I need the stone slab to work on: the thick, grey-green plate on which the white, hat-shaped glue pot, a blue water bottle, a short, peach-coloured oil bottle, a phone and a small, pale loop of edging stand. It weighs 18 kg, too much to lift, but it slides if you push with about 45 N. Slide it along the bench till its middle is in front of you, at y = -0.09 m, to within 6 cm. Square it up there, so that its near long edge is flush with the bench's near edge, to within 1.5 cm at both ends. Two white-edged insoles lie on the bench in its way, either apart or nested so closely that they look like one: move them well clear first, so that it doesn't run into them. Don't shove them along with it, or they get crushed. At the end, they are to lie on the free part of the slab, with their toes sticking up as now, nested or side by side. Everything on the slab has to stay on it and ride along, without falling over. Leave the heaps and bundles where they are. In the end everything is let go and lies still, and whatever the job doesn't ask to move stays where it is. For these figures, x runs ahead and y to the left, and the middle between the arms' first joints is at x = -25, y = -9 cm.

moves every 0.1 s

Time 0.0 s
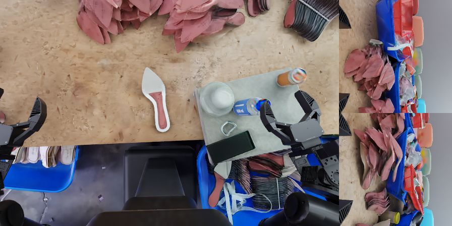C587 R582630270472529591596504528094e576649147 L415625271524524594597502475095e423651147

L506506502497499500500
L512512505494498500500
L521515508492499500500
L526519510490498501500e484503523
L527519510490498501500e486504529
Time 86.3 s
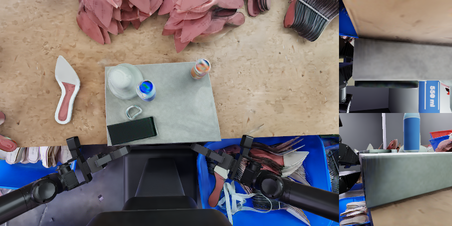C587 R531685223410513541512599494011e629603185 L472685220591507540506400504008e372609175

R499498505 L499500505
R499498506 L499500505
R499498506 L499500505
R499498505 L499500505
R499498505 L499500505
R499498505 L499500504
R499498505 L498499504
R499498505 L498499504
R499498505 L499499504
R499498505 L499499504
R499498505 L498499504
R500498507 L498499506
R501498508 L497499509
R502498510 L496499511
R503498511 L495499513
R504498512 L494498515
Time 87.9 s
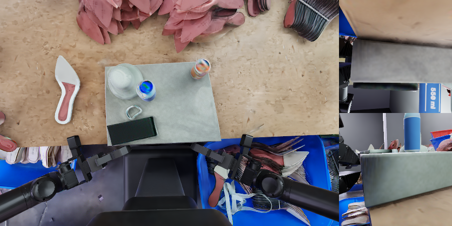C587 R531685223409513540511599493011e629603185 L472685220592507538506400505008e372609175

R505498514 L493498517502497501500
R506498515 L493498519502497501500
R507498517 L492498521502497501500
R507498517503502500500 L492498521503497501500
R507498517503502499500 L492498521504496501500
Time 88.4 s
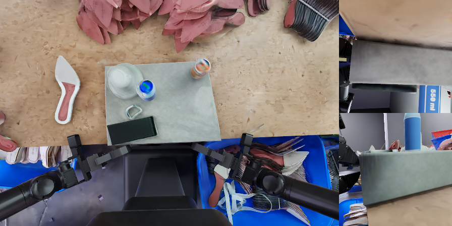C587 R531685223409513539510599493011e629603185 L472685221593507537505400506008e372609176

R505498517503502499500 L492498521504496501500
R505498517503503499500 L492498521504497502500
R505498518503503499500 L492498521504497502500
R504498517503502499500 L492498521503497501500
R504498516503502499500 L493498519503497501500
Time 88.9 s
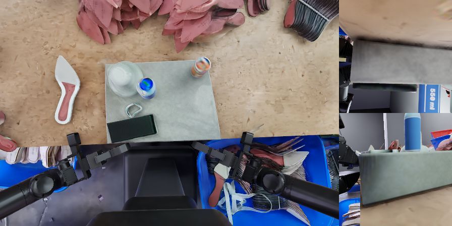C587 R532685225409513539511599493011e629603185 L471685223592507537506400506008e372609176

R504498514503502499500 L494498517503497501500
R502499509502502499500 L496498511503497501500
R500499505502502499500 L498499505503497501500
R499499502502502499500 L500500500503497501500
R498499499 L501500497502498500500
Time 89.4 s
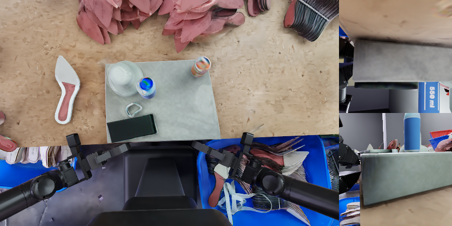C587 R531685225410513541512599494011e629603185 L471685223592507540507400503008e372610176

R498499498 L501500495
R498499495 L501500492
R498500493 L502500490
R498500491 L502500489
R498500491 L502500488
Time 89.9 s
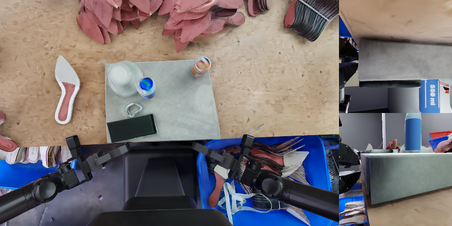C587 R531685223410513542512599495011e629603184 L471685222591507541507400502008e372610175

R499499492 L502500487
R499499492 L502500487
R499500493 L502501489
R499500495 L502500492
R499499497 L502500493
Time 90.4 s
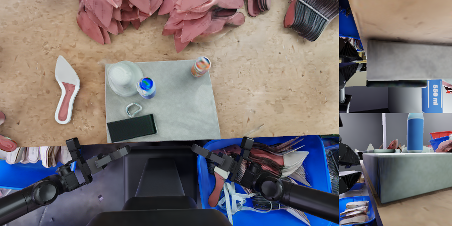C587 R531685221410513542512599495011e629603184 L471685220591507541507400502008e372609174

R499499498 L502500493
R499499498 L501500493
R500500498 L501500493
L501500496
L501500497
hold
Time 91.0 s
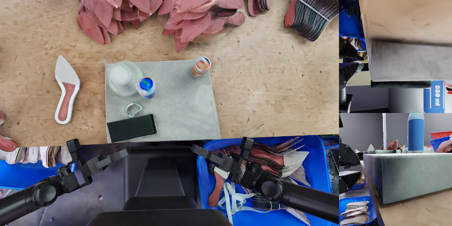C587 R531685221410513542512599495011e629603184 L472685218591507540506400503008e371608174

hold
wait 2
R502499497 L499494499499500503500
R504497494 L497489498499501506500
R509493491500500500509 L494477496499503510508
R513489489500500501509 L493469494499505514508
